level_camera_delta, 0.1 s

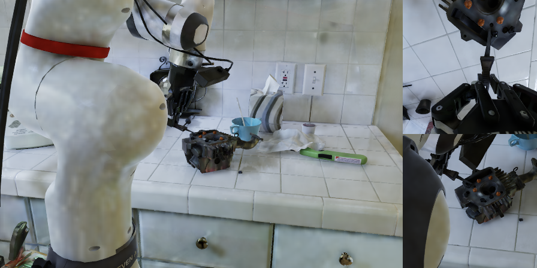R -81 314 987, -23 97 11, -47 -2 -88, 21. Camera 429, 0 34 94, 100 0 0

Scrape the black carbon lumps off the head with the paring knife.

R499501504502500500479
